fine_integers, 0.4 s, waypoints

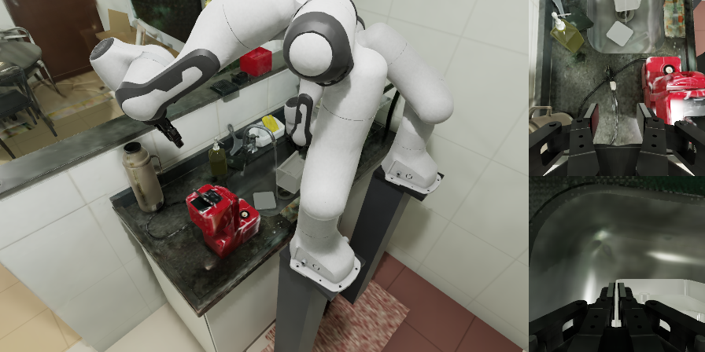R 474 -207 -13, 5 -23 -97, -99 -16 -1, 3. L 445 430 416, 0 -34 -94, -100 0 0, 40. Camera -295 760 1007, 52 -49 -70, -69 -72 0
47443,-20707,-1310,22645,-19384,2879,320,44510,42957,41610,20304,-20292,3542,4024

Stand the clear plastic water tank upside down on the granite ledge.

46846,-20092,3345,22453,-19360,2737,0,44499,42956,41593,20305,-20307,3537,4023
